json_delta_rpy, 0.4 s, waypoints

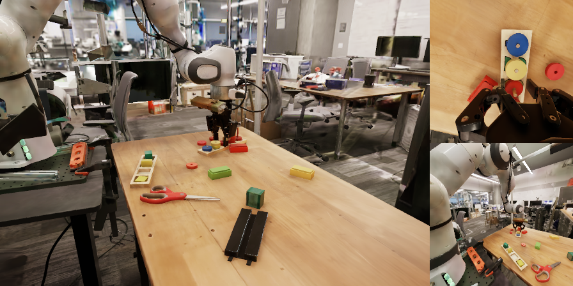R 617 60 24, -3 0 -100, -51 86 2, 44. Camera 329 -934 389, 24 91 -34, 97 -26 0

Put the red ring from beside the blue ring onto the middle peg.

{"arm": {"position": {"x": 0.9, "y": 1.6, "z": 47.6}, "rotation": {"roll": 0.0, "pitch": -1.1, "yaw": 0.1}, "grip": 0.54}}
